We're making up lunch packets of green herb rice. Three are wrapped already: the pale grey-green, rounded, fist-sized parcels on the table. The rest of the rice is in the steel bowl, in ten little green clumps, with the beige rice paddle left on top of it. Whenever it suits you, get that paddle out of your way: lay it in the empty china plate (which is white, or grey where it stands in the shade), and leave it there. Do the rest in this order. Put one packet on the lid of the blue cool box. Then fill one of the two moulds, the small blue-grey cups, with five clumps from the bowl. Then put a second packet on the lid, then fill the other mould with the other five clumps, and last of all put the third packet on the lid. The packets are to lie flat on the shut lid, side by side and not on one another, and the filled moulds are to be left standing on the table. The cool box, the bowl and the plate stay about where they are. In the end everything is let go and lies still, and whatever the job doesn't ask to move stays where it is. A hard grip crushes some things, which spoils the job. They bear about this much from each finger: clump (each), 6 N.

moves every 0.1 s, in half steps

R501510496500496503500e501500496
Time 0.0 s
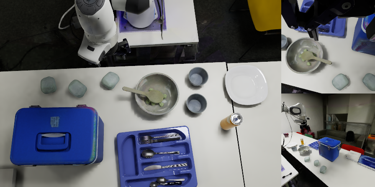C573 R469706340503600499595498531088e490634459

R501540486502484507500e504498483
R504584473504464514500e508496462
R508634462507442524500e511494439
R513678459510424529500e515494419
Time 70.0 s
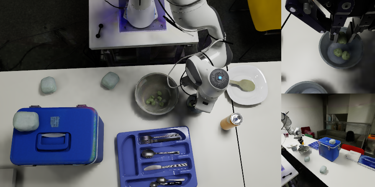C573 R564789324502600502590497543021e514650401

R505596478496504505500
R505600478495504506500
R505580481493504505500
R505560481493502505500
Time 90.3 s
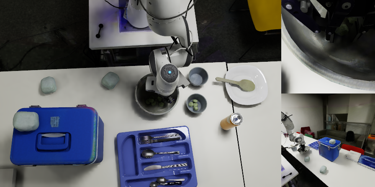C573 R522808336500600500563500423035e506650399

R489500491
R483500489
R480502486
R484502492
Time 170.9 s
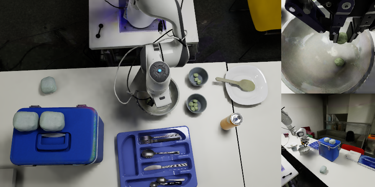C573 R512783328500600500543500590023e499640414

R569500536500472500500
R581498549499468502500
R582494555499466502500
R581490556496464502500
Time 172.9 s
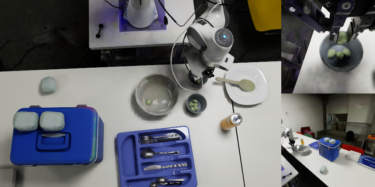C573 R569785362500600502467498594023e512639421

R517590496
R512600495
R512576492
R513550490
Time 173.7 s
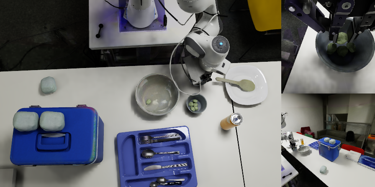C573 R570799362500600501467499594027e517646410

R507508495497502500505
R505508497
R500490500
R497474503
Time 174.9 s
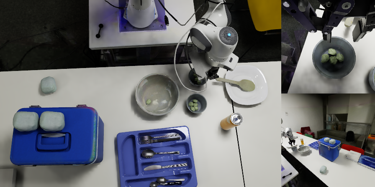C573 R573784360500600498469502595045e513640421

R482496516
R484494516
R487492513
R491490508
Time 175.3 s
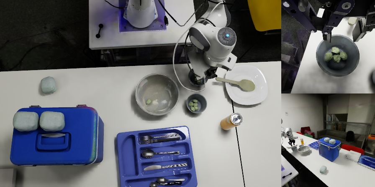C573 R572784361500600500468500595045e512639421

R495492503
R499496502
hold
hold
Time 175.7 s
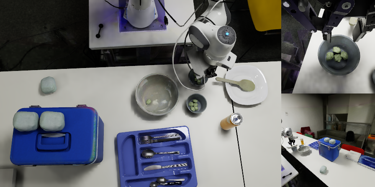C573 R571783362500600500468500595045e511639423

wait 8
R478502477500504500500e496502492
R413504423500512500500e482502480
R319504361500524500500e463504467
R338504376500520500500e466504469
R275502361500526500500e452506463
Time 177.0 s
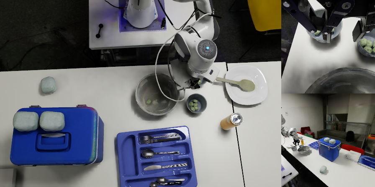C573 R549783346499600500478500598045e506639420

R240502376501528498500e446506465
R300502410501520498500e459506474
R290502428500520500500e458506476
R347502456500514500500e470506480
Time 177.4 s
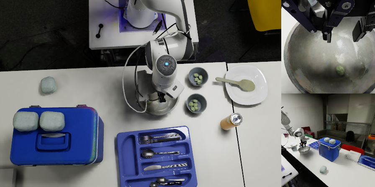C573 R514783332500600499491501600045e499639417

R407502475501508498500e483504486
R456502484
R492502491
R505504494
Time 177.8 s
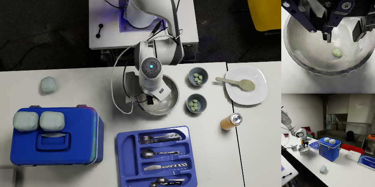C573 R505783330500600499494501600045e497639416

R507504495
R507504495
R505502494
R501502496
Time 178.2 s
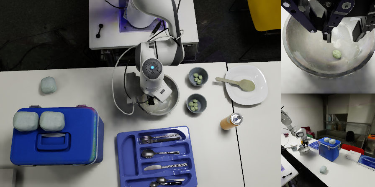C573 R506783330500600500493500600045e497639415

hold
hold
hold
hold
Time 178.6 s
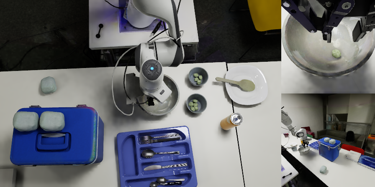C573 R505783329500600500493500600045e498640415

hold
hold
R502522501500500500490
R502546501500500500490
R500574500499500502493
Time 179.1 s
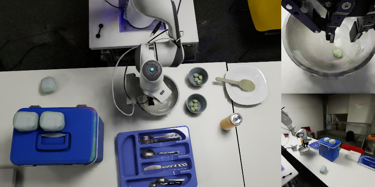C573 R505786330500600501493499600035e498641413

R500594497
R499594494
R499592492
R499588489
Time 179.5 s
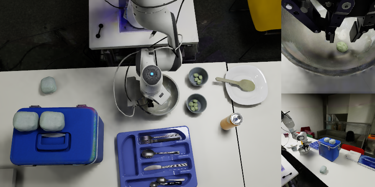C573 R505799331500600502493498600035e499646404

R500560487
R500538487
R503516487
R502504488
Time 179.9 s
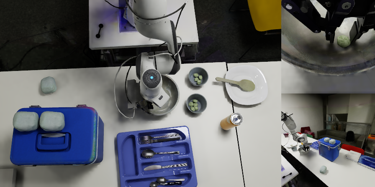C573 R505805330499600502493498600035e499649398

R503498490
R501500493
R501512496
R501524498
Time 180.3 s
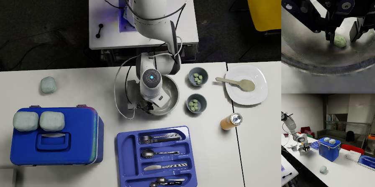C573 R505805329500600500493500600035e499649398

R500524503
R502518504
R502508501500500500489
R503500500500500500489
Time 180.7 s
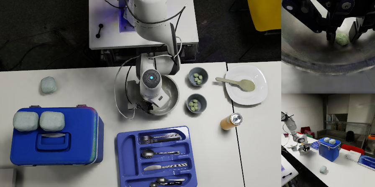C573 R505808330500600500493500600028e500651396

R501498498500500500492
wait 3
R502484504
R501468508
R501424508
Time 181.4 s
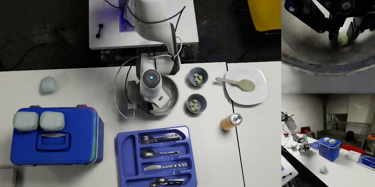C573 R505806329500600499493501600024e500650398

R501382511
R501356511
R500346513
R498386519
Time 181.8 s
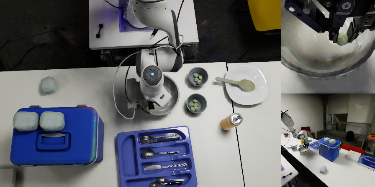C573 R506789326500600499493501600024e498643408

R495432525
R494472529
R493494528
R494500523
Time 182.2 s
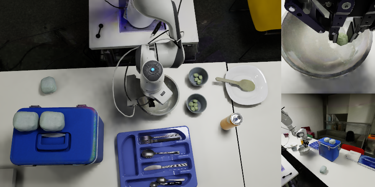C573 R506784327500600499493501600024e498640414

R495496519
R496494515
R495492509
R496492505
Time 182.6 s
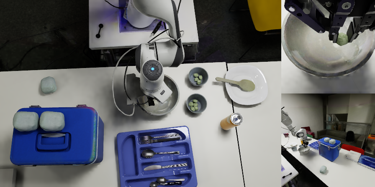C573 R506784329500600500493500600024e498640414

R497494503
hold
hold
hold
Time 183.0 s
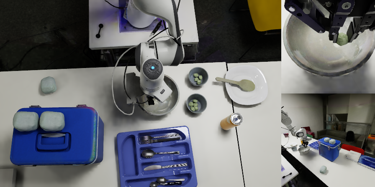C573 R505783330500600500493500600024e498639416

hold
hold
R524502509
R546500523
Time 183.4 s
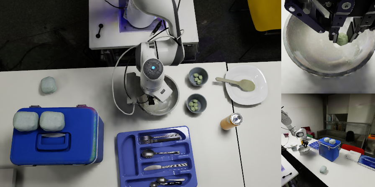C573 R505783330499600500493500600024e498639416

R570498535
R586496543
R591492544
R590492545
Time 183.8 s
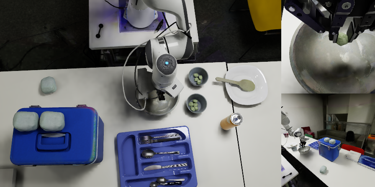C573 R518783336499600501493499600024e500638418

R588492544
R585492544
R561494530
R561494530
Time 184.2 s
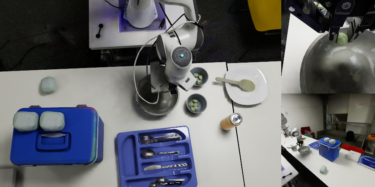C573 R530783342499600501493498600024e503637422

R565494531
R579494537
R562496528
R567496529
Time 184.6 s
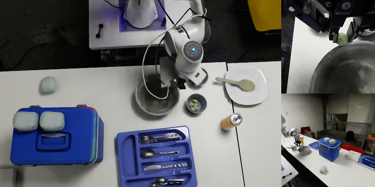C573 R540782348499600501493499600024e505637424

R568496530
R580496535
R564498527
R565502528
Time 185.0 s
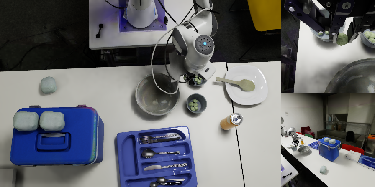C573 R550782353499600501493499600024e507637425

R568508528
R570512529
R572532529
R571554525
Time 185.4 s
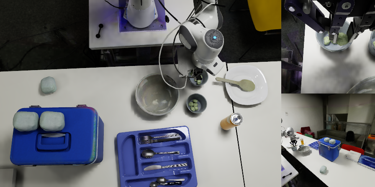C573 R559783359498600500493500600024e509637425

R552582512
R537602502
R524610493
R519610487
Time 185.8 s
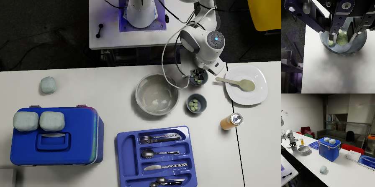C573 R562794362498600500493500600024e514641417

R518582484
R520552482
R520528482
R520514482
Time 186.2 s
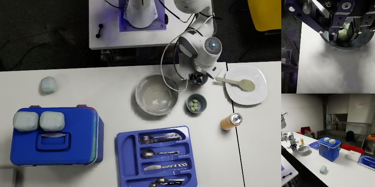C573 R562802361498600501493499600024e517645411

R518510484498500496506
R516512487498500496506
R513514490498500496505
R508514494
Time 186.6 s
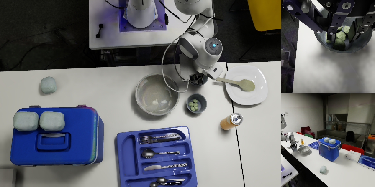C573 R564802360499600500493500600031e517646410

R503494500
R500476503
R500438503
R499404504
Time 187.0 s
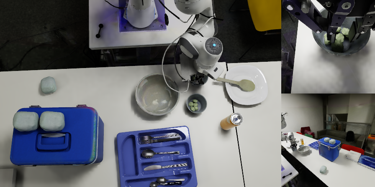C573 R565800359500600499493501600031e517645412

R498386506503500500540
R493380505503498500540
R489410507503496500540
R487446510503496500540
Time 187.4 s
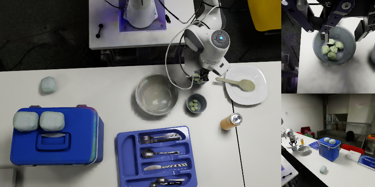C573 R566785358500600498494502600057e512639421

R486476514504496501535
R486494517506496499526
R487498515506498499517
R489498514506498499508
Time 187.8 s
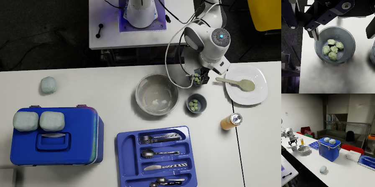C573 R565784359499600499494501600088e511638423

R491496511
R495494506
R497494503
R499494502
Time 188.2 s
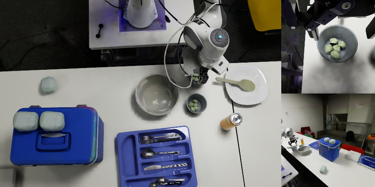C573 R564784359500600500493500600088e510638424

hold
hold
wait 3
R486502499500502500500
R468504497500506500500
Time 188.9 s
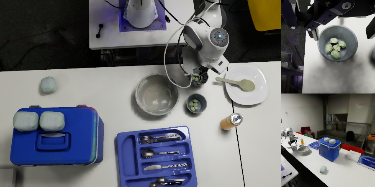C573 R563783360499600500494500600088e510638424

R444504495500510500500
R425502493498514499500
R411502491497518497500
R404500491497518497500
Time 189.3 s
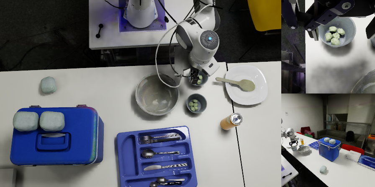C573 R555784360499600502500498600088e508637426

R401500491494520498500
R425498493494514498500
R428498493494514498500
R425498493494516498500
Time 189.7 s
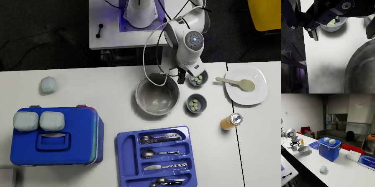C573 R540785359499600502510498600088e504636429

R412500490494518498500
R426500489494514498500
R424500489494514498500
R421500489494516498500
